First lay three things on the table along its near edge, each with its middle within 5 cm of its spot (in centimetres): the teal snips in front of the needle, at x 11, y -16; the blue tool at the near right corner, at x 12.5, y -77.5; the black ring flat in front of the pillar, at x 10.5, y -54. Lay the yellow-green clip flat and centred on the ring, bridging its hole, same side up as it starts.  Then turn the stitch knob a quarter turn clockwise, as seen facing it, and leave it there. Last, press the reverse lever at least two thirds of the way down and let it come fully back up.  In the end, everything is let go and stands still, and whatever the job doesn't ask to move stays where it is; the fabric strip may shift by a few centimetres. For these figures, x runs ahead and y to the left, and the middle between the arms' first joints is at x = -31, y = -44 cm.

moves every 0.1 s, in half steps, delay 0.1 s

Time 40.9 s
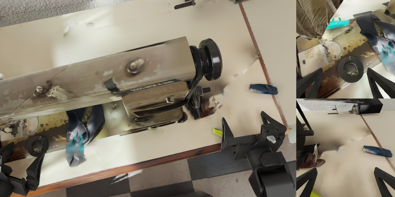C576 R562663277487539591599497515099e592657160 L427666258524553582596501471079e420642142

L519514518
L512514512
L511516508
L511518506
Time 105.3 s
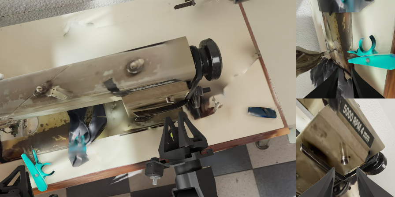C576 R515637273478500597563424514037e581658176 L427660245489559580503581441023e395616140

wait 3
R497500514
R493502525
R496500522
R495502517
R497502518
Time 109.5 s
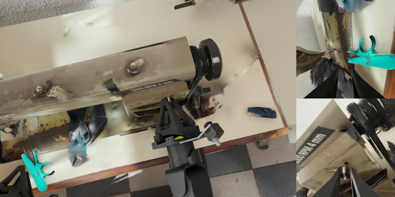C576 R512638282477501597575563517017e561659172 L427660245489559580503581441023e395616140

R506496501
R506496501
R504498501
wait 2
R502500500500500500516
R504500501500500498516
R504500501500500498514
hold
R496496497
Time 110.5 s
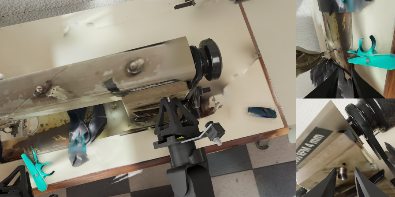C576 R513638282477501597576563517031e561659172 L427660245489559580503581441023e395616140

R498496498
R498496498
R504498476
R508500455
R498510453497494485500e550504491
R482520464491488470500e563502522
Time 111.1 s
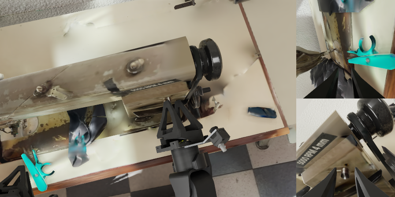C576 R514638277478504598577561515031e564659171 L427660245489559580503581441023e395616140

R477506484499482461500
R476492496501484470500
R472494495499484469500
R473500491500484467500e539490552
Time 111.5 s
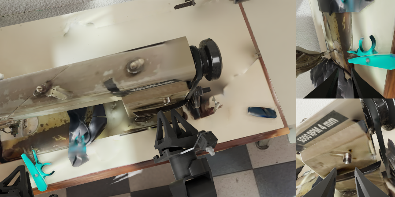C576 R510639275469513594589540524031e573659177 L427660245489559580503581441023e395616140

R481504494500482467500e545488555
R476502496502480466500
R476502500501484470500
R469504501501482472500
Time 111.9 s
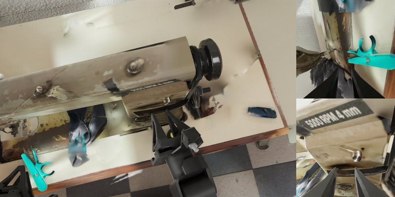C576 R506640274463522590592519534031e579657186 L427660245489559580503581441023e395616140

R481508503502488480500
R491512506501492486500
R487522506499492486500
R486520508501494486500
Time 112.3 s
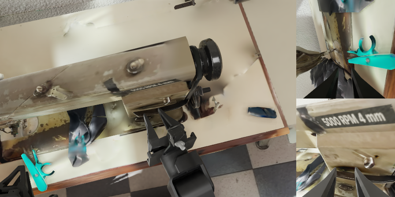C576 R503639275458524588591509541031e581655192 L427660245489559580503581441023e395616140

R488520510499494486500
R486522508499492486500
R490520508501494486500
R497520506497498491500
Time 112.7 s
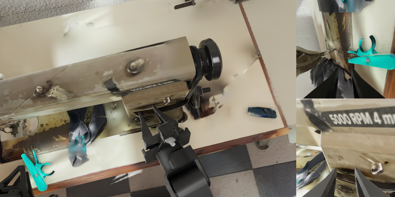C576 R500640276456526586589502545031e581654195 L427660245489559580503581441023e395616140

R498518502
R498516500
R498514500
R498514500
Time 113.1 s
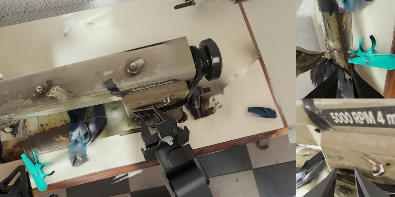C576 R500641277457527586589501545031e581653196 L427660245489559580503581441023e395616140

R498510500
R500506500
hold
hold
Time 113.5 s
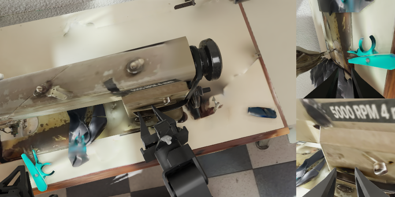C576 R500642277457528586589501545031e581653196 L427660245489559580503581441023e395616140

hold
R500512500500500498475
R500522500502500498475
R500532498500500500488
R503540496498500500506
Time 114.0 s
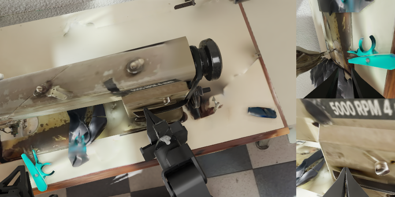C576 R500644278457526586589499545001e582653196 L427660245489559580503581441023e395616140

R501544492496500499506
R504550491494500499500
R504556491492500497500
R504566489491500496500
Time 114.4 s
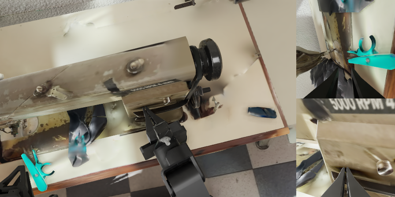C576 R499645278456523587589499545003e582654195 L427660245489559580503581441023e395616140

R506566489491500496500
R506566489489500496500
R506562489491500496500
R506552489491502496500
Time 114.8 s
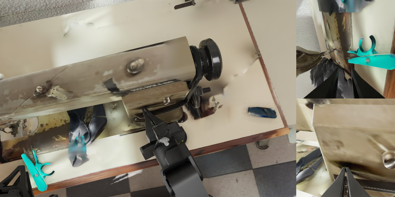C576 R499650278456522587589499546003e582654194 L427660245489559580503581441023e395616140

R506552487489502496500
R504552487491500496500
R504556487491500496500
R506558487489502496500
